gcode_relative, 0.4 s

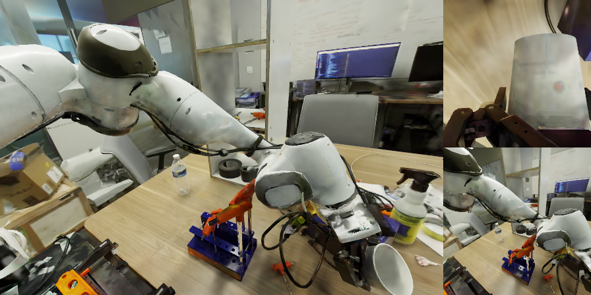R 507 -447 113, 6 -48 -87, 94 -26 21, 76. Camera 134 -344 553, 73 54 -42, 56 -82 -8

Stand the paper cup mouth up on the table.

G91 G1 X0.9 Y1.7 Z68.1 A-8.5 B10.6 C1.3 S74.9
